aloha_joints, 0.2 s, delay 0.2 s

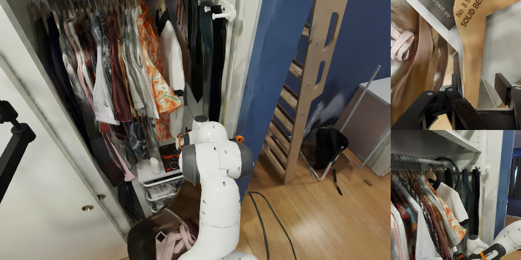R joints 6 32 4 -110 -2 142 122, 616 110 54, -1 1 -100, 94 -34 -1, 52. Camera -144 52 1111, 69 7 -72, 11 -99 0
[0.112, 0.565, 0.063, -1.917, -0.041, 2.481, 2.126, 0.58]

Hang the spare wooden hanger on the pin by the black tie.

[0.117, 0.634, 0.056, -1.915, -0.048, 2.554, 2.130, 0.59]
